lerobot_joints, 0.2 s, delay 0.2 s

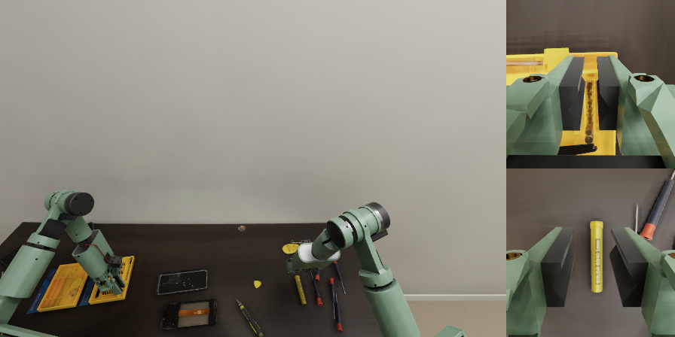R joints 120 -105 -97 -104 -7 112 18, 496 -148 114, 33 4 -94, 10 -100 -1, 25. L joints 62 88 -95 -88 -26 120 61, 475 420 37, -17 -20 -97, -97 -14 20, 8. Torso joints 653. Base. Camera 100 2 793, 80 0 -61, 0 -100 1
{"right_j1.pos": 120.3, "right_j2.pos": -104.8, "right_j3.pos": -96.8, "right_j4.pos": -103.8, "right_j5.pos": -6.9, "right_j6.pos": 112.4, "right_j7.pos": 18.2, "right_grip.pos": 33, "left_j1.pos": 62.1, "left_j2.pos": 88.0, "left_j3.pos": -95.4, "left_j4.pos": -87.6, "left_j5.pos": -26.3, "left_j6.pos": 119.6, "left_j7.pos": 60.7, "left_grip.pos": 11, "t1.pos": 652.7, "forward.pos": 0.0, "left.pos": 0.0, "turn_left.pos": 0.0}

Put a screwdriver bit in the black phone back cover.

{"right_j1.pos": 120.3, "right_j2.pos": -104.8, "right_j3.pos": -96.8, "right_j4.pos": -103.8, "right_j5.pos": -6.9, "right_j6.pos": 112.4, "right_j7.pos": 18.2, "right_grip.pos": 32, "left_j1.pos": 62.1, "left_j2.pos": 87.9, "left_j3.pos": -95.4, "left_j4.pos": -87.6, "left_j5.pos": -26.3, "left_j6.pos": 119.3, "left_j7.pos": 60.9, "left_grip.pos": 0, "t1.pos": 652.7, "forward.pos": 0.0, "left.pos": 0.0, "turn_left.pos": 0.0}
